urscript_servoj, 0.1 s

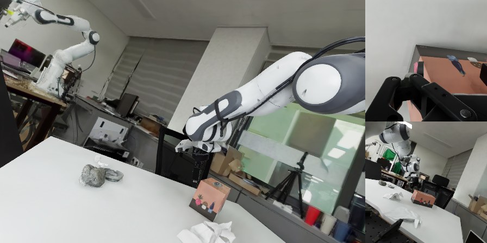R joints 29 62 -31 -68 8 128 128, 773 48 97, 10 -35 -93, 86 -43 26, 77. Camera 43 465 261, 95 -31 7, -30 -85 44
servoj([0.5041, 1.0832, -0.5324, -1.1875, 0.1387, 2.2280, 2.2351])
rq_move(33)

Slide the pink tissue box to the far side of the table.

servoj([0.3811, 1.2174, -0.5320, -0.9447, 0.2110, 2.0820, 2.3590])
